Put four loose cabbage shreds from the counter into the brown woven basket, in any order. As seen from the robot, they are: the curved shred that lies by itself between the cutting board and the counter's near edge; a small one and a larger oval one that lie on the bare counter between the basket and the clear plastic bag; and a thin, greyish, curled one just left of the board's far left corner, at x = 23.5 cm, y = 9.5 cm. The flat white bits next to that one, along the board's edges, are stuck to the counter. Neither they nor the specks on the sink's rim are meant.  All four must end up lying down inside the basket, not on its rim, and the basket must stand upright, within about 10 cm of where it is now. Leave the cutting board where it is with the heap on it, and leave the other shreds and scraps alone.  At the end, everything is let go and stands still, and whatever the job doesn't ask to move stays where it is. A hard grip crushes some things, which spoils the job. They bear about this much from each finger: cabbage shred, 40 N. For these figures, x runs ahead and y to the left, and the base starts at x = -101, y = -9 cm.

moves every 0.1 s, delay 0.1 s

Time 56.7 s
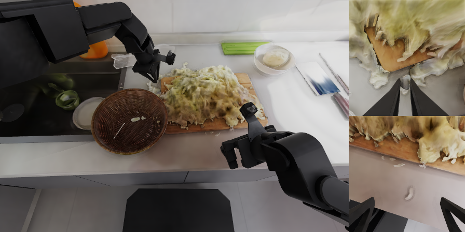C560 R547607287485590541594500534099e621581237 L484612352525597493472500404015e431531308

L498494501
L498494501
L497494502
L497495502
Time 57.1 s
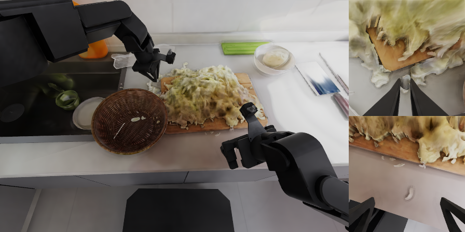C560 R547607287485590541594500534099e621581237 L484612352525597493472500404015e430530308

L499496502
L500496502
L501496501
L500497501
L501497501
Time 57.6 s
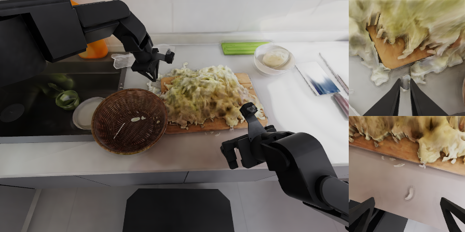C560 R547607287485590541594500534099e621581237 L484611352525597493472500404015e430530308

L500497502
L500498501
hold
hold
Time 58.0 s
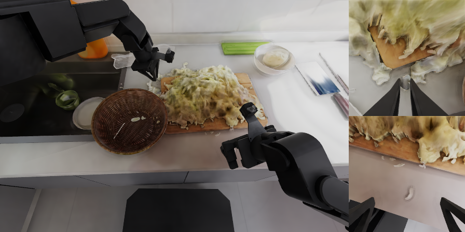C560 R547607287485590541594500534099e621581237 L484611353525597493472500404015e429530308

hold
L498492496499498499500
L497484493499496498500
L493471487500494498500
L493460480500493497500
L490464469501494498500
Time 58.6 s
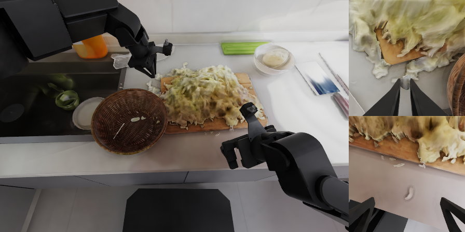C560 R547607287485590541594500534099e621581237 L483602350530595494483500402015e421527305

L490473461500494497500
L491491452498496497500
L492501453498497498500
L495504457498497497500
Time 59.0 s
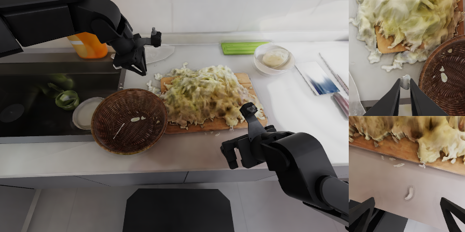C560 R547607287485590541594500534099e621581237 L477591340535594501496503400014e404522296

L496514456497497497500
L496519456497496497500
L498518461498497498500
L500521464499498499500
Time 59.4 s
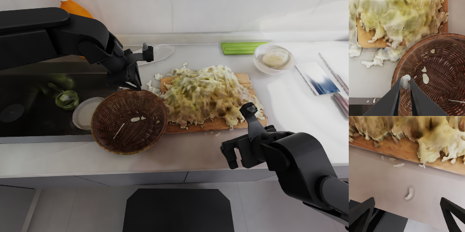C560 R547607287485590541594500534099e621581237 L474594326538592503505501400014e395525288

L502525466499498498500
L502528465498498498500
L500526468498498499500
L501522472498498499500
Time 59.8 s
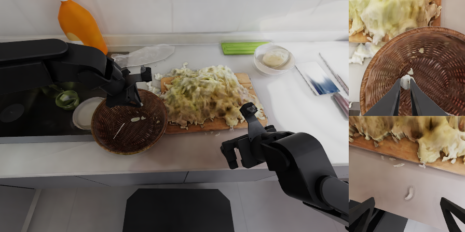C560 R547607287485590541594500534099e621581237 L474602316541591506511502401014e390530282

L501520474
L500519477498499500500
L500516480e497513492
L499513484
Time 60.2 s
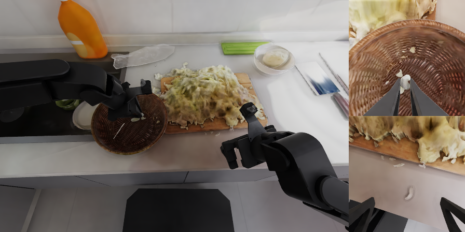C560 R547607287485590541594500534099e621581237 L475607310542591507515501401014e388534280

L500510487498500499500
L500507491
L500509489500499500500
L501510488
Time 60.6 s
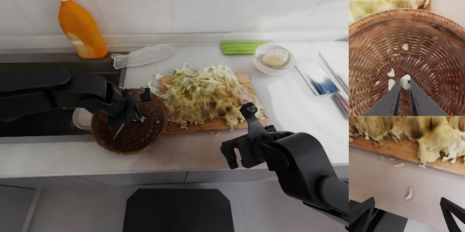C560 R547607287485590541594500534099e621581237 L474610307542590507516500401014e388536278

L501509486
L500508489499500500500
L499507491499500500523
L499506492498500500523
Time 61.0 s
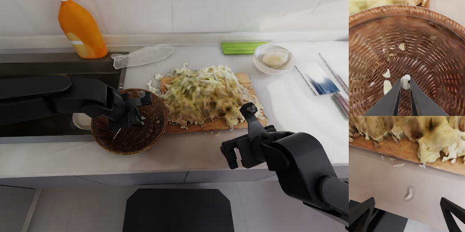C560 R547607287485590541594500534099e621581237 L475612306543590508517501401018e387537277

L499505493499501500515
L500505493
L499506494
L500503495
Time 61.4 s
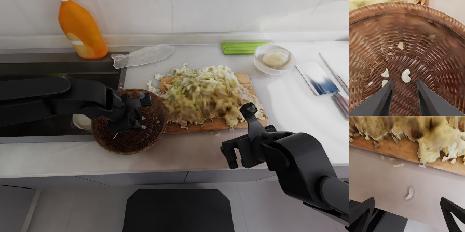C560 R547607287485590541594500534099e621581237 L474612305543590508517500401035e387538276

L500501498
hold
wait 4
R500499500500500500460 L495493502500497500500
R500499500500500501460 L490486505500495500500
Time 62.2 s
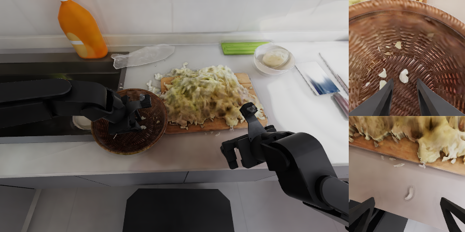C560 R547607287485590541594500534092e621581237 L474613304543590508517500401035e386538276

R500499500500500500460 L483475508500492499500
R501499499500500500472e503494508 L481466514501490498500
R500498500500500500488e504492510 L481462518503491499500
R502498500500500499500 L480464518503491499500
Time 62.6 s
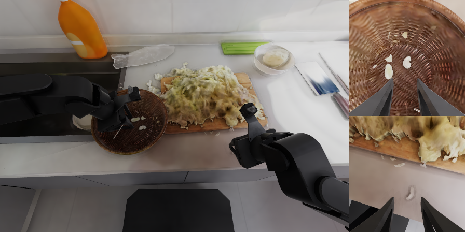C560 R547607287485590541594501533038e621581238 L467606305542590510527498404035e382533271

R501499500500503500500 L480466517503490498500
R501501499500503501500 L478467517503490498500
R499502500500504501500e498498508 L475472518503491498500
R500505498498507500500e497499510 L471478520503491499500
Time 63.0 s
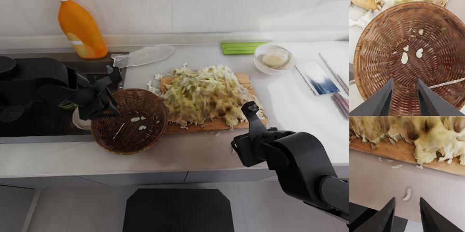C560 R548607287486590542595500530036e621580240 L459596310542589516539499408035e377526264

R498505499499505500500 L468482520502491499500
R499504502500506500500 L465484524502490499500
R500507500498507500500 L463485526503489499500
R496509499498507501500e492504509 L462486525503489499500
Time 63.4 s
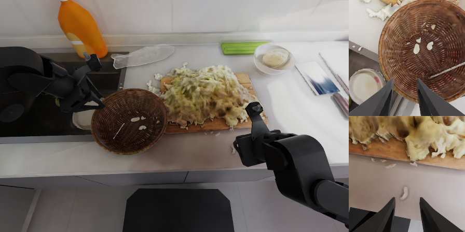C560 R550607287491590543598500522036e621581241 L448592314541589521547499412035e373522257

R498509499498507501500e493503509 L461486524502489499500
R497508500498505500500 L461485525502489500500
R498505503499507500500 L462485526503490500500
R496508502499506501500 L465485524503490499500
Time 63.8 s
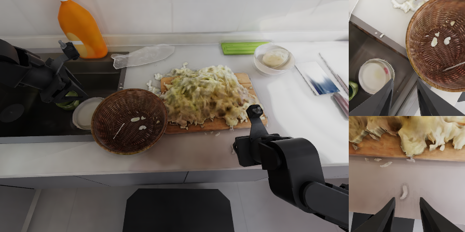C560 R550610286494591541599501512036e619582242 L435590320539589526557499418035e371519252

R497509502 L468486521502491499500
R498510501500503500500 L472487518503492499500
R497509499 L477487517503493499500
R496510497 L481488514502494499500
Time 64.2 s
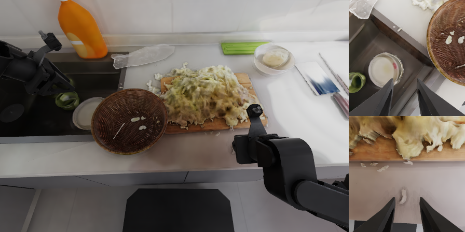C560 R551612288496590542600501508036e618582244 L425588325537588530564499423035e370517249

R497508498498502500500 L487488513502496499500
R497508497e497499507 L489489511502496499500
R496508498e498498507 L489489511502496499500
R497507500 L488489511502496499500
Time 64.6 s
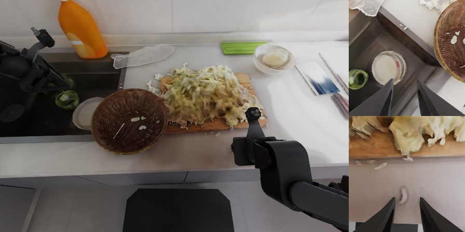C560 R550614287497591541600501506036e617583244 L421587327536588531566499425035e370517248

R499506502 L488488511502496499500
R500506501 L488488511502496499500
R500506500 L489488510503497499500
R500505499 L492489509503497499500
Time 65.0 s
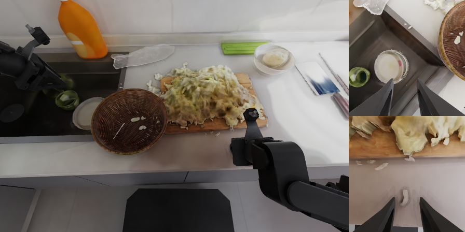C560 R550615287496591542600501507036e617583245 L418587328536588532568499427035e370517248

R500504500 L494490508502497500500
R500503500 L496491507
R500504500 L498490507
R500503500 L498490507
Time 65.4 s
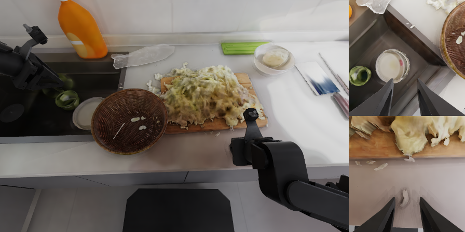C560 R550616287496591542600501506036e617583245 L417587328535588533569499427035e370516248

R499503499 L498490507
L498492506
L498496503
L499498502
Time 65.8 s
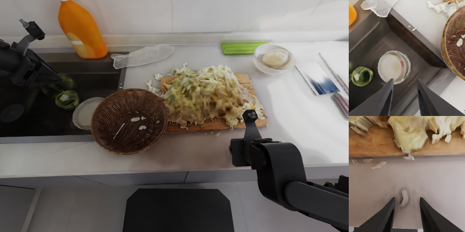C560 R550617287497591541600500506036e617583245 L417584330535587534569500428035e370516248

R499499500 L500498501
R498498500 L500498501
R499498501
R499498501
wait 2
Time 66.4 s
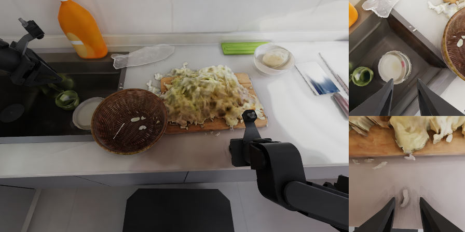C560 R550617287497591541600501506036e617583245 L417584330535587535570500428035e370516248

hold
R499501501
R499503501
R498504500
R498504499
R498504499
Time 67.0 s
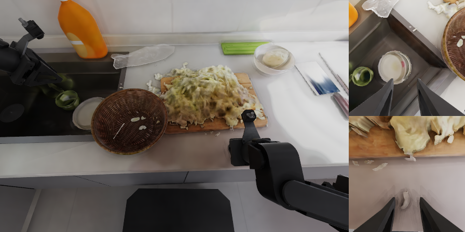C560 R549617287497591541600501506036e617583245 L417584330535587535570500428035e370516248

R499505498
R500505498e501497503
R500505498e502496504
R501504499
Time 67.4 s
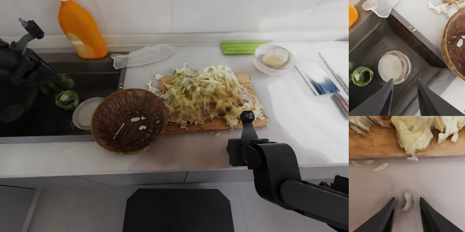C560 R548619287496591541600501506036e616584245 L417584330535587535570500428035e370516248

R503503500
R504504499
R503504499
R500500500500500500500
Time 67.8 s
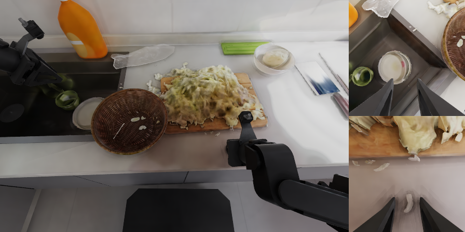C560 R548619288496591542600502506036e616583246 L417584330535587535570500428035e370516248

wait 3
R500502499
R500503499
R500503498499500500470
R500502499499500500470
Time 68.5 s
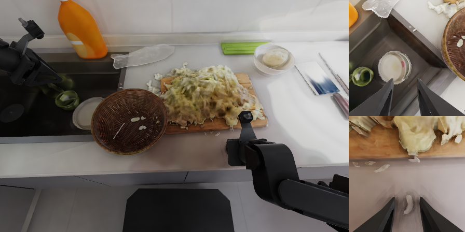C560 R548619288496590543600502506030e616583246 L417584330535587535570500428035e370516248

R500501499499500500482
R502499498
R502500497
R502500497
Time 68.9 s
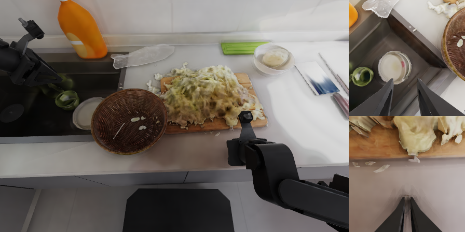C560 R548619288496590542600502506008e616583246 L417584330535587535570500428036e370516248

R502495497
R502490497
R496477505
R490476515
R489470516503499502500
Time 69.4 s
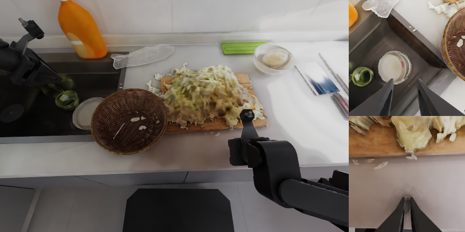C560 R548616289498592540600500505008e615581251 L417584330535587535570500428036e370516248

R494482503e495458564
R502487500502496497500e501472530
R503497492 L499500498
R503499493e505500493 L499501498
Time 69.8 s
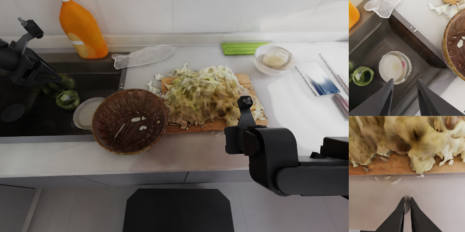C560 R543610295495590543600502507008e611572274 L414584331535587536571500430036e369516247

R503496499e506502490 L500502498
R505498497 L500503498
R505499498 L500503498
R504499499 L500504498
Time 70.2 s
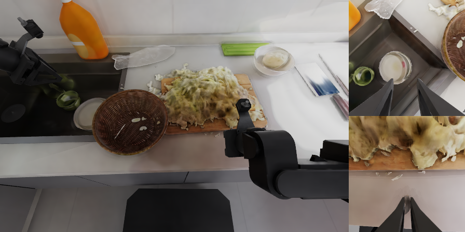C560 R542611294494591542600502509008e611573273 L414584331535587536571500430036e369516247

R504499499 L500503498
R503499499 L501503498
R502499499 L501502498
R500499498 L501501499
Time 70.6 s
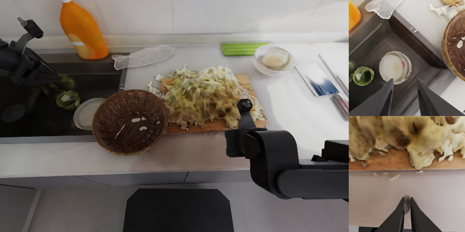C560 R543611294495591542600502508008e611573273 L414584331535587536572500430036e369516247

R500498499
R500498500
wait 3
R494496502501497500500
R488493503502493500500
R475487506504488501500
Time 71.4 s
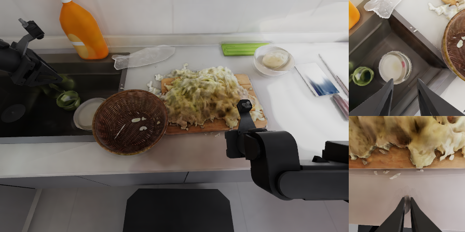C560 R543611293494591542599501511008e611573273 L414585331535587536571500430036e369516247

R465483507505484502500e485505510
R470486506504488503500e486506507
R468487504503489504500
R465487503503485502500
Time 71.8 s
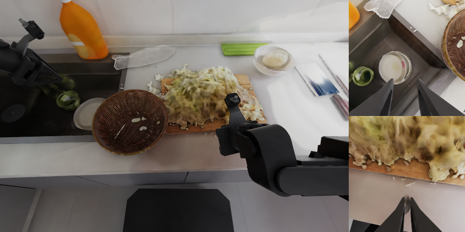C560 R535606296487588546596500527008e609573275 L414585331535587536571500430036e369516247

R468487504503488503500
R468484507504487504500
R465485505504484503500
R470483507505489503500e484489523
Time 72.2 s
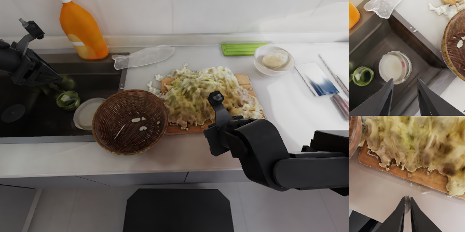C560 R525604297477586545590500545008e605572279 L414585331535587536571500430036e369516247

R467482507504488504500e483486525
R464483505504483503500
R471486503504488503500
R470487505503488503500
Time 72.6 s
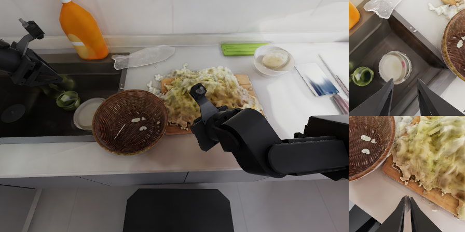C560 R514598299466583545580501560008e601569286 L414585331535587536571500430036e369516247

R464487507503485502500e483487520
R470486511503490502500e483487520
R468491511502489500500
R464498509500487499500
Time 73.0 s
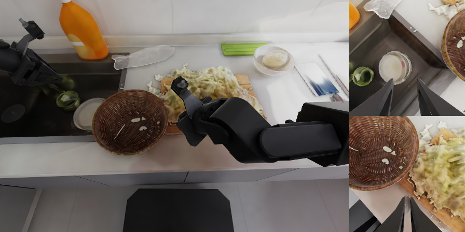C560 R503594300455580540568501573008e596566291 L414585331535587536571500430036e369516247

R462498512500489499500
R462498514500490498500
R462504512499489497500
R463506512499490497500
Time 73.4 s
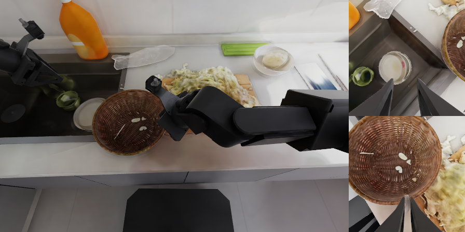C560 R490595301451582529553502585008e588564296 L414585331535587536571500430036e369516247

R465512512499491496500
R467518510499492495500
R467523508498492494500
R477517504499495495500
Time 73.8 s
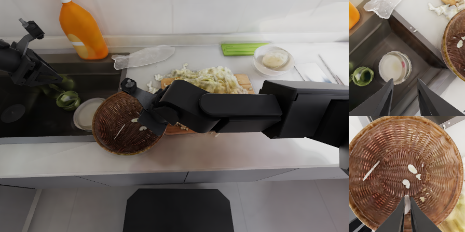C560 R478600304451585521541502591008e578563301 L414585331535587536571500430036e369516247

R480516505500496495500
R479517503499494495500
R477518504499494495500
R479514503499495496500
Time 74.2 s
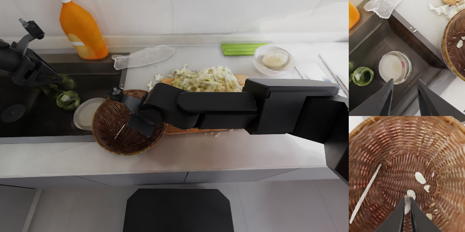C560 R470607304454588515534501594008e570563302 L414585331535587536571500430036e369516247

R484512504499496496500
R488508503500497497500
R489506503500498498500
R490505501500498498500
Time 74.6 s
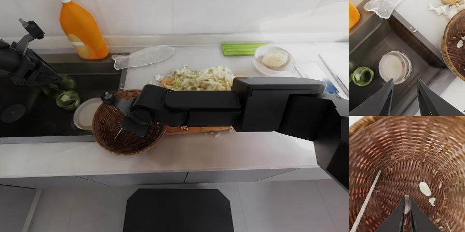C560 R466611305456589512529501596008e564563303 L414585331535587536571500430036e369516247

R489505501500498498500
R488504500500497498500
R489504500500497498500
R489504501501498498500
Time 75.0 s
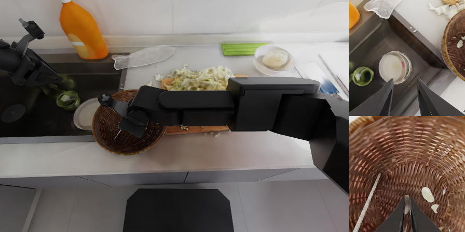C560 R464614305458590510527502596008e562563303 L414585331535587536571500430036e369516247

R492502501
R493500500500499499529
R494499500500499499529
R495499500500499499519
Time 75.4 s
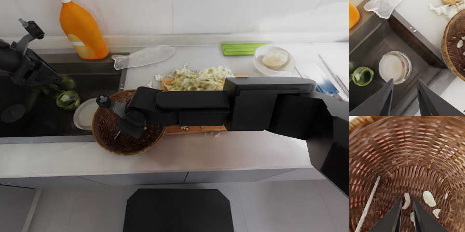C560 R463615305458590510526501596025e560563304 L414585331535587536571500430036e369516247

R494498500
R494498500
R495498500
hold
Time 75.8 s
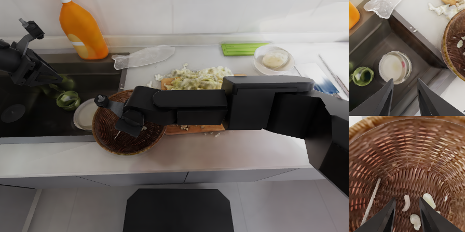C560 R461614305459590510526501597035e559562304 L414585331535587536571500430036e369516247

hold
hold
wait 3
R504491499501500501500
R509484499501501502500
